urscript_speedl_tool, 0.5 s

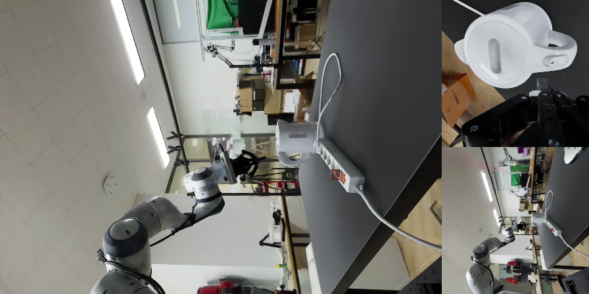R 1070 59 -161, 11 94 -32, 14 30 94, 0. Camera 300, 97 -11 -20, 11 99 0

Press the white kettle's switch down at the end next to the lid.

speedl(in_tool([0.023, 0.021, 0.063, -0.01, -0.02, -0.06]), a=5)
rq_move(254)
